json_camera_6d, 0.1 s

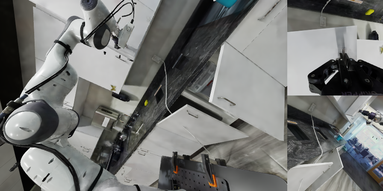R -143 -380 669, 18 -10 98, -47 86 18, 9. Camera 406, -89 -42 -21
{"arm": {"position": [-0.143, -0.380, 0.669], "rotation": [0.862, 0.496, -0.107, -0.474, 0.863, 0.176], "gripper": 0.009}}

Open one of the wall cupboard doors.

{"arm": {"position": [-0.139, -0.385, 0.627], "rotation": [0.868, 0.478, -0.133, -0.455, 0.873, 0.174], "gripper": 0.004}}
